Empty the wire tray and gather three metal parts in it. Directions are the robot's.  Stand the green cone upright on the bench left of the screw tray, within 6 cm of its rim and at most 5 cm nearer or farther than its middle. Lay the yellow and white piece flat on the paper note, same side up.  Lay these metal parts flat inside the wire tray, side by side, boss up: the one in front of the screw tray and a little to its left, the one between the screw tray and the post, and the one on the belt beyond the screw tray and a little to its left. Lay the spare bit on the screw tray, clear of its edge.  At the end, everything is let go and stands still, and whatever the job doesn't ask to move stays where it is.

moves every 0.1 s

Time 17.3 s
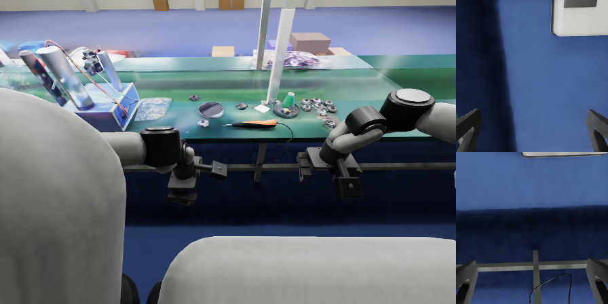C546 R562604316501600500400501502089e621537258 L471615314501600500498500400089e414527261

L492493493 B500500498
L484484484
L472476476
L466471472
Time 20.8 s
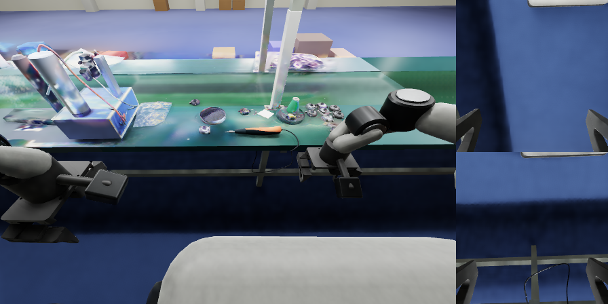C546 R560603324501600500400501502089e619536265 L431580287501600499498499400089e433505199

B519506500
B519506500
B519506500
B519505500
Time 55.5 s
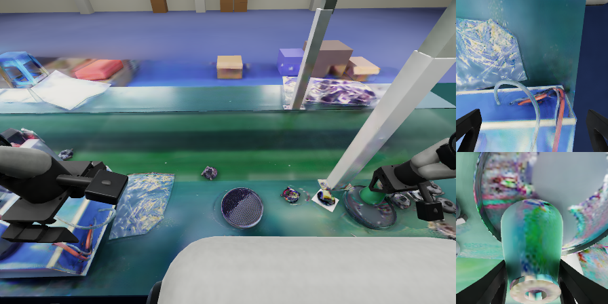C547 R611617321498597524401500489039e613513249 L432581286501600499496499400089e432507198

R476471486500499501490
R468466482501498500490
R461465476
R461465477500498500490
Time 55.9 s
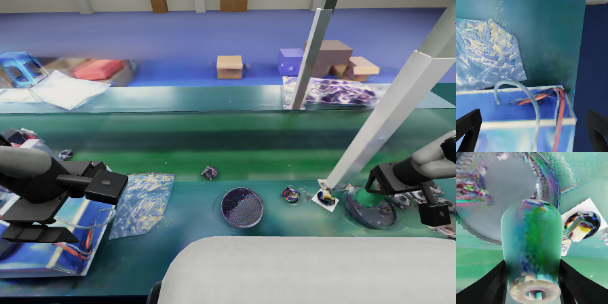C547 R596604313496597523401500486039e611507238 L432581286501600499496499400089e432507198

R463465478
R464467478500498500490
R479480486
R494492496
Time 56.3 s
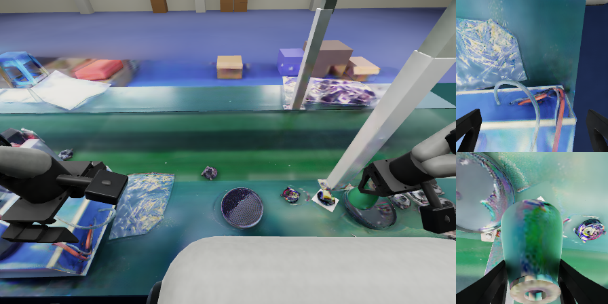C547 R584595307495597524401499483039e609504229 L432581286501600499496499400089e432507198

R503498499
R502499498
R502499498
R502499498
R501500498
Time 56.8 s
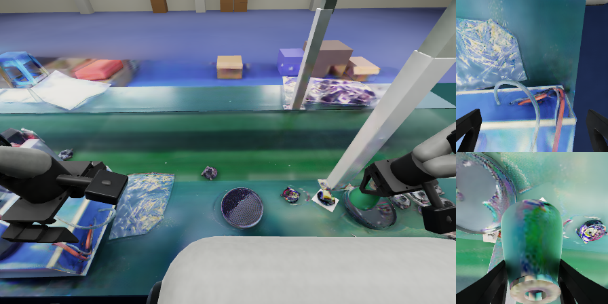C547 R585595307496597524401500483039e609504229 L432581286501600499496499400089e432507198

hold
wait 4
R497500502e500500501
R491502508501499500490e501501508
R483504517503497500490e503502519
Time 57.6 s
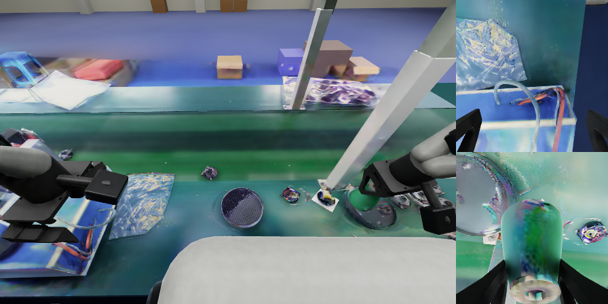C547 R584595308496597524401500484039e609504231 L432581286501600499496499400089e432507198

R470507526504495500490e504504531
R460511530504494500490e503506541
R448513532504493501490e501508549
R442514532505494501490e497511554
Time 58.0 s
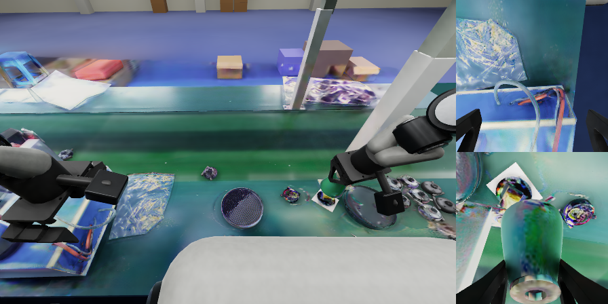C547 R569599319495596529403502477039e610506246 L432581286501600499496499400089e432507198

R433516528504494502490e493514558
R425517523503495502490e487517562
R420516517502496502490e481520563
R415515509501496502490e475522561
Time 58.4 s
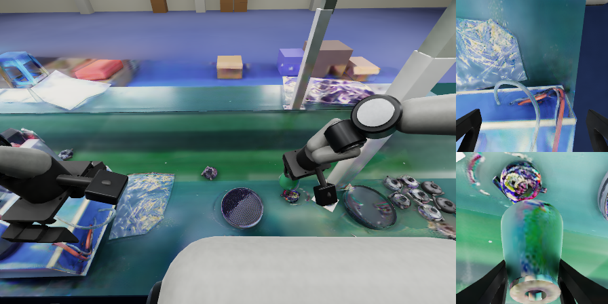C547 R541606328493594532404502473039e605513269 L432581286501600499496499400089e432507198

R415513501500496502490e469523558
R416512491499497502490e465524553
R420508485498498502490e461524547
R425506477497499501490e459523541
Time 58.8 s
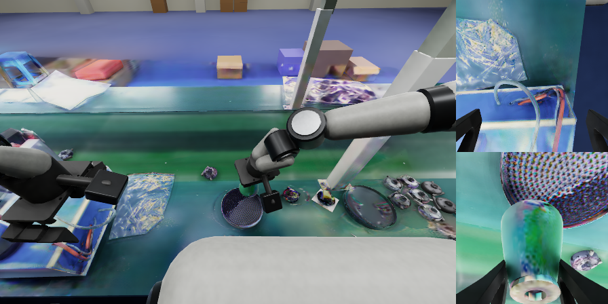C547 R511610325492595530404501471039e592521289 L432581286501600499496499400089e432507198

R433504474497499500490e459521534
R440502471497499500490e461519528
R449499472497499500490e465516521
R460497475497499500490e470513515
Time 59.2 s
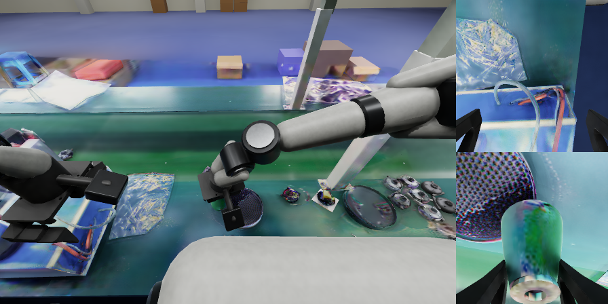C547 R491612315493596525405501470039e579528299 L432581286501600499496499400089e432507198

R470497481498500500490e477509511
R481498489e486506506
R490499496e493503503
R496499499
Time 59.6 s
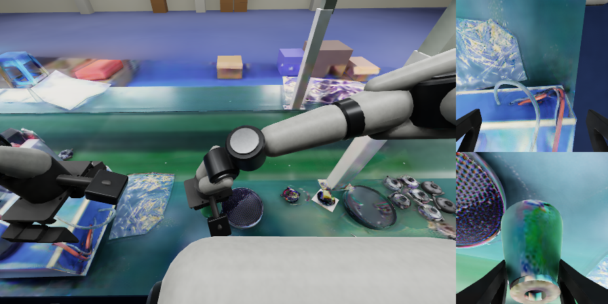C547 R485611311493597524405501469039e573530302 L432581286501600499496499400089e432507198

R497499500
R497499500
R497499500
R497499500
R497499499
